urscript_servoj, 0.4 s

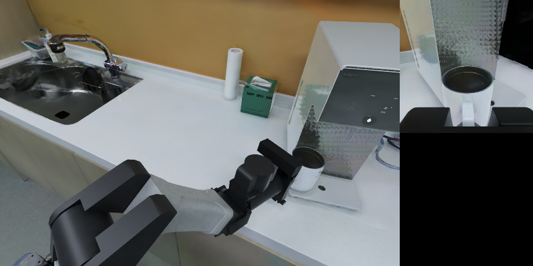R joints -25 112 63 41 1 0, 508 -242 68, 89 -44 -14, -45 -89 0, 11. Camera 70 -210 544, 67 36 -65, 47 -88 0
servoj([-0.4365, 1.9613, 1.1069, 0.7184, 0.0257, 0.0030])
rq_move(217)

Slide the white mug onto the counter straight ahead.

servoj([-0.3439, 1.7860, 0.9111, 0.7692, 0.0427, 0.0025])
rq_move(255)
